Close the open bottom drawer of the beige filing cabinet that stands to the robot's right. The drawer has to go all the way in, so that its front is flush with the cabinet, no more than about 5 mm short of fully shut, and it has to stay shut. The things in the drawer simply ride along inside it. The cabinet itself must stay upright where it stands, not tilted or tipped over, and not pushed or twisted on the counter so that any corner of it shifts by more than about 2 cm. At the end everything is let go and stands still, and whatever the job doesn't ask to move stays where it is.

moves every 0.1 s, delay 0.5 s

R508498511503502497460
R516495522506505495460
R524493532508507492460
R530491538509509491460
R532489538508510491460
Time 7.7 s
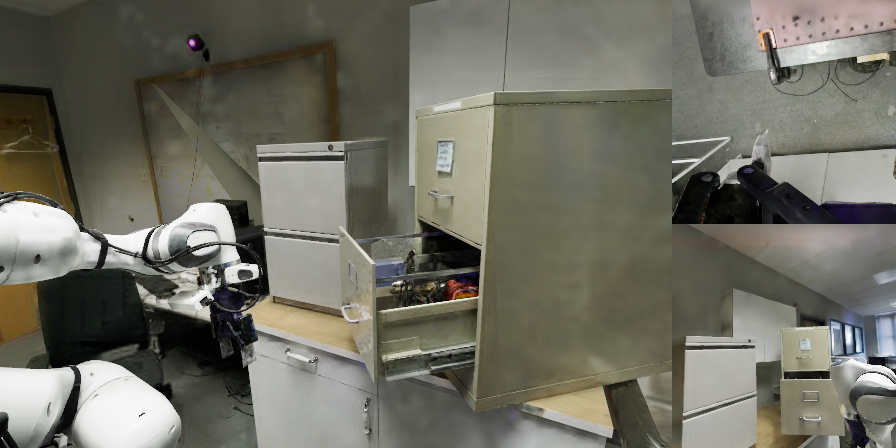C515 R441619414515596478430526566087e374538324

R533488539507510490460
R534488540507510490460
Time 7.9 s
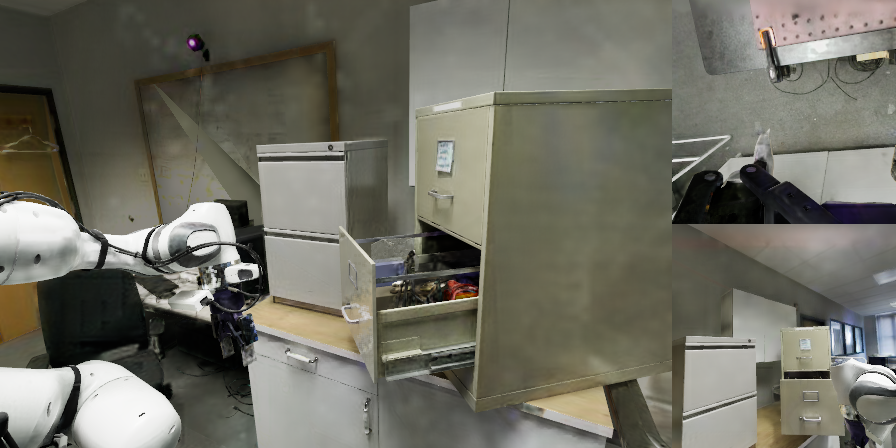C515 R442619416516597481430525567076e374538325

R533489539507510490461
R534489540508510491471
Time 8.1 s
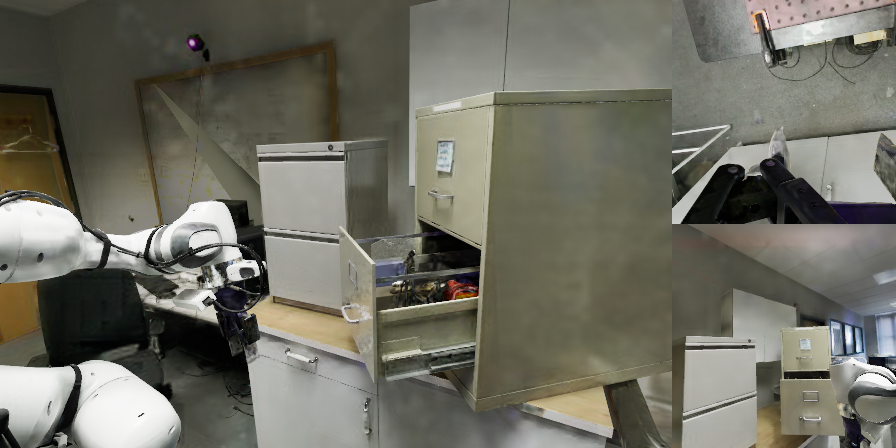C515 R444619419518597484433524570062e374537326

R535488541508510490480
R534488540508510491489
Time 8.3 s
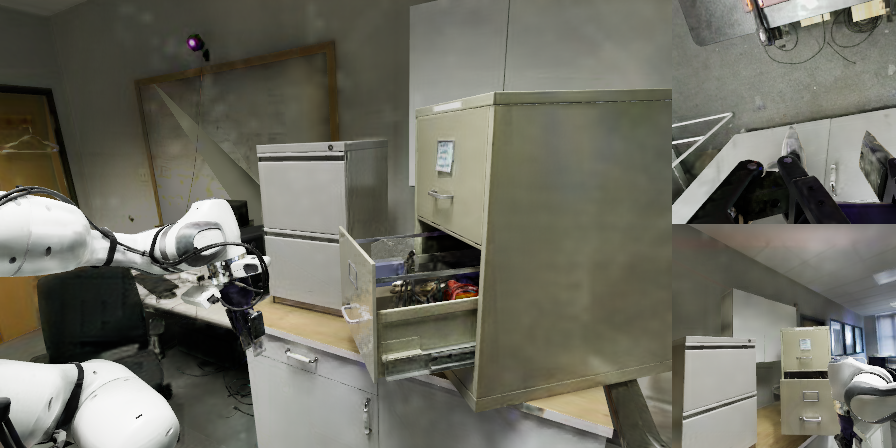C515 R448618425522597488437523574044e374535329

R534489540508510490500
R535489541509510490500
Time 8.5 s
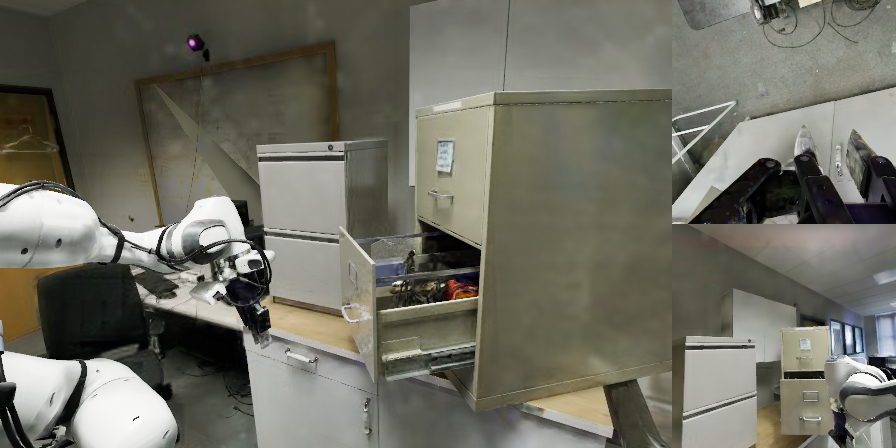C515 R453616431527596492442522579021e375533334

R534490539508509491500
R535490540508509491500
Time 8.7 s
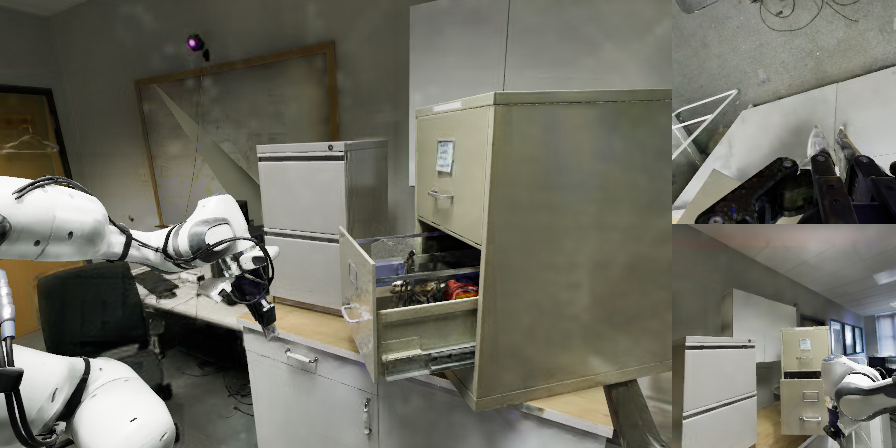C515 R457615436530595495446521581007e376531337

R536489540509510491500
R535490539509510491500
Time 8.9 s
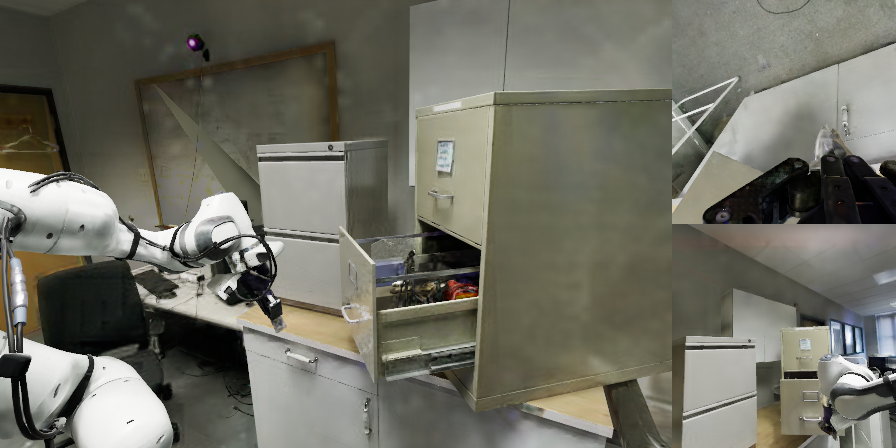C515 R461614441534594498451520585001e377529342

R537490539509510491500
R538490540509510490500
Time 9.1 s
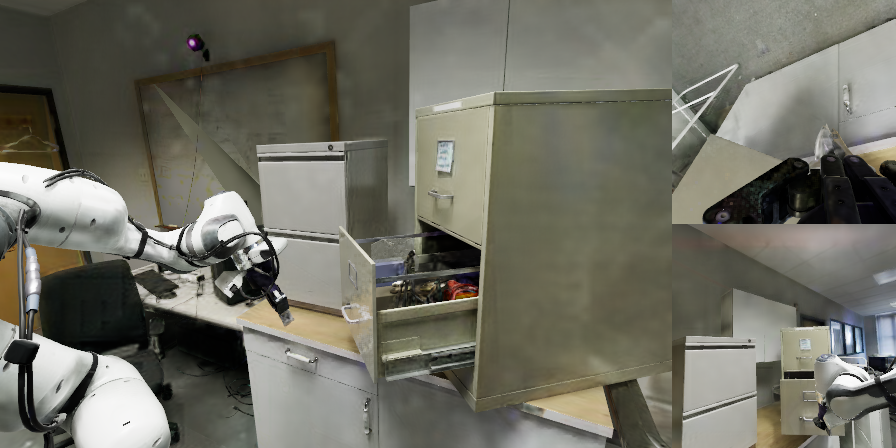C515 R466613446538592501455518588001e378528346

R537491538509509491500
R539491538510509491500
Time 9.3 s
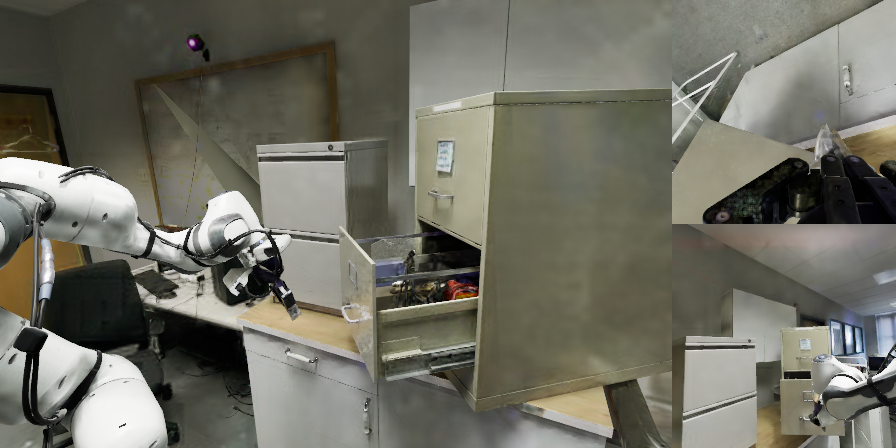C515 R470611451543590503460516590001e379526350

R541492537510509491500
R534493530508507493500
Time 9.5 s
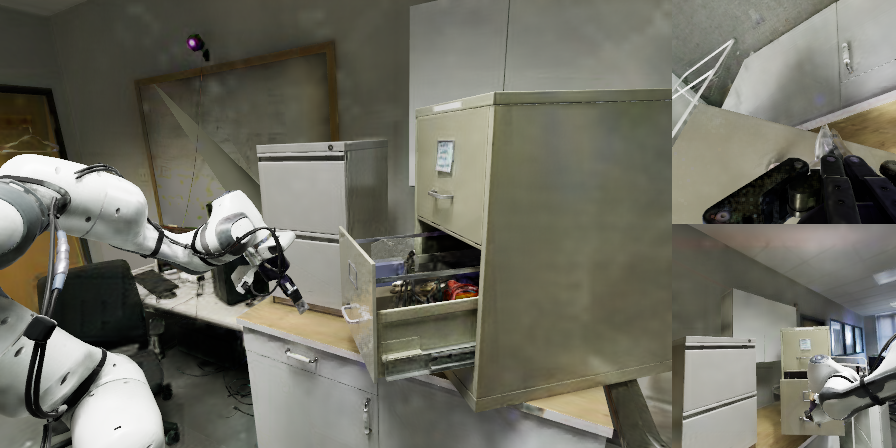C515 R475610456547588506465513593001e381525355

R533495525508506494500
R532495522507506494500
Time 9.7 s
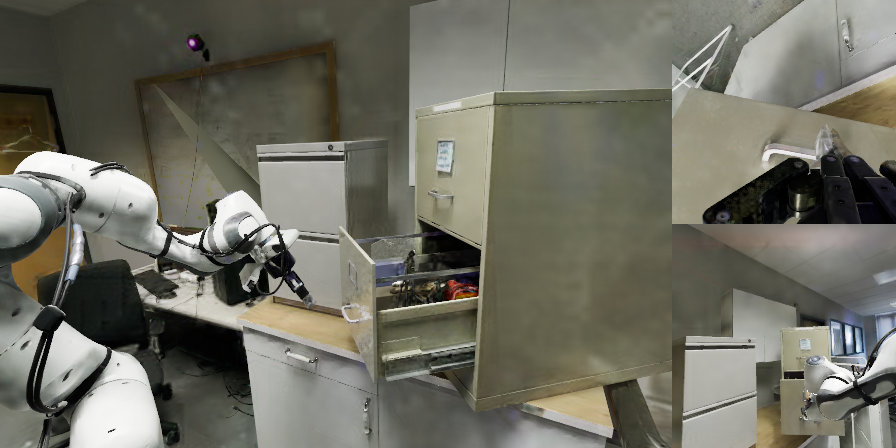C515 R480609461552585507470511595001e383524359

R525495516506505495500
R523496514504503497500
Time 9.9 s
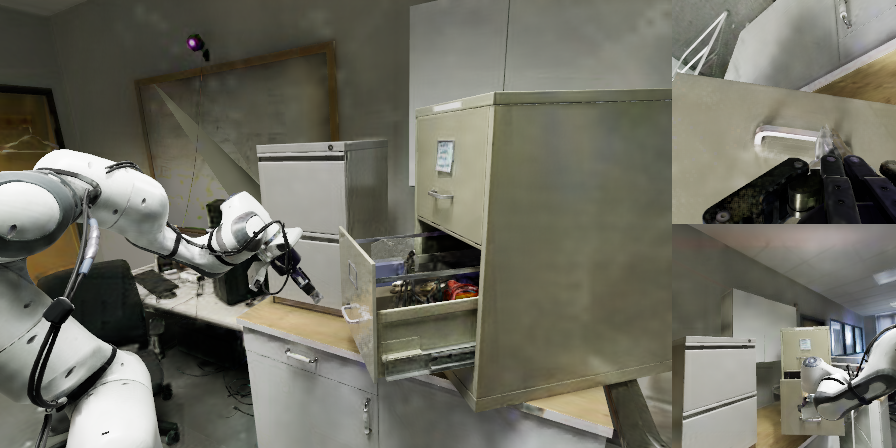C515 R485608466556582509474507596001e386523364

R522495512502501499500
R519495510
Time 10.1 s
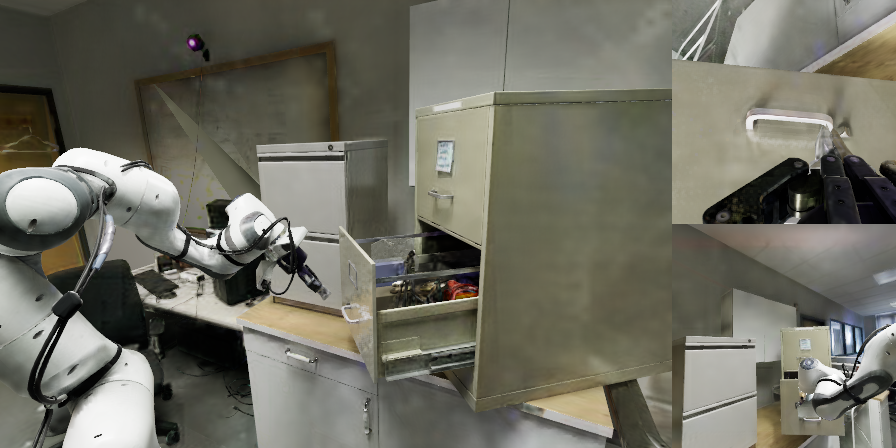C515 R490607470560580510478504598001e389522368

R518496509
R518496509
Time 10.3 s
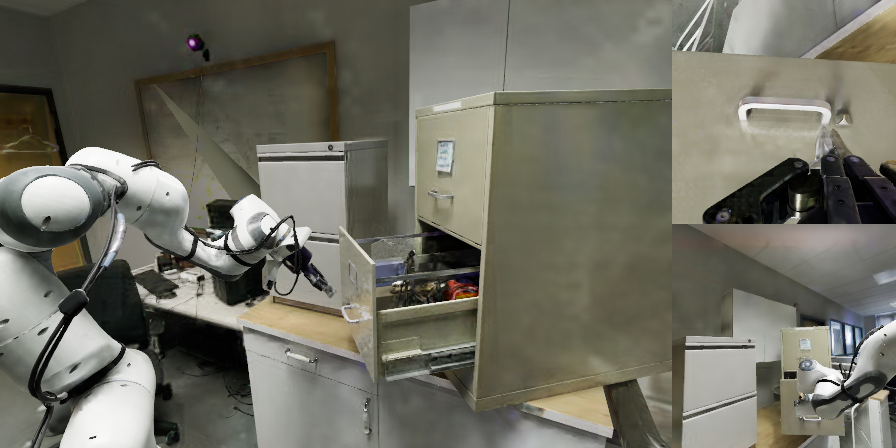C515 R494607471562578510481502598001e391522370

R514496508
R514496508
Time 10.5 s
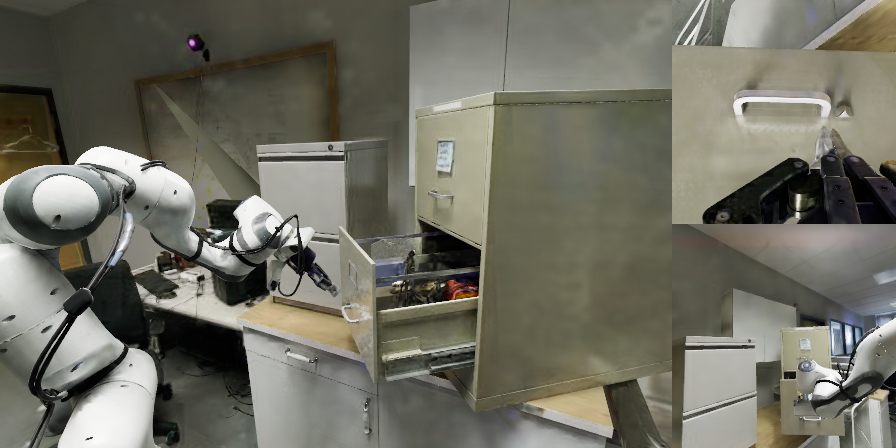C515 R496607472563577511482501598001e393522372

R514496508
R512496507
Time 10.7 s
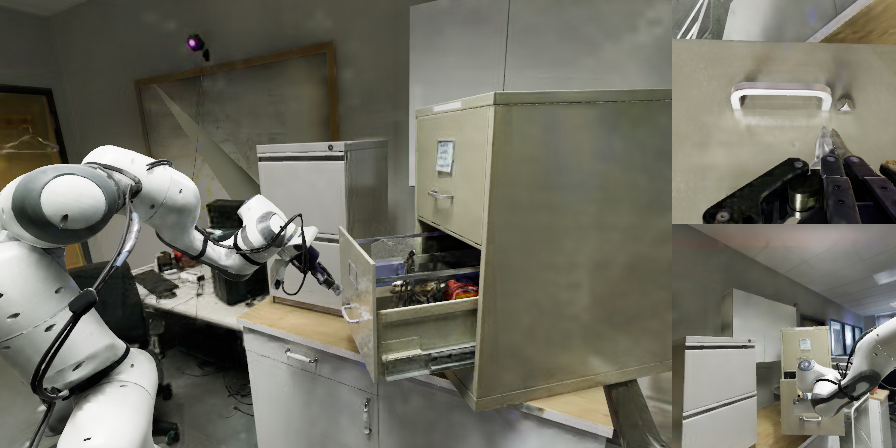C515 R498607473563577511482501598001e395521373

R513497507
R513497507
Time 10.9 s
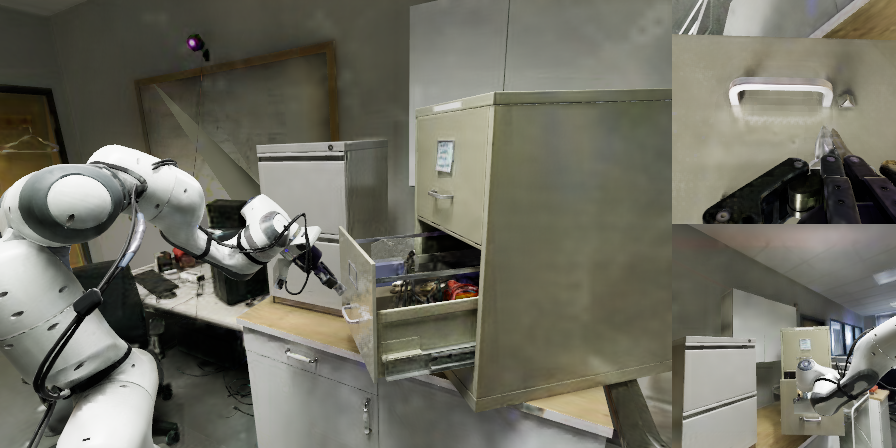C515 R500607473562577511483501598001e397521373

R513497507
R512496507
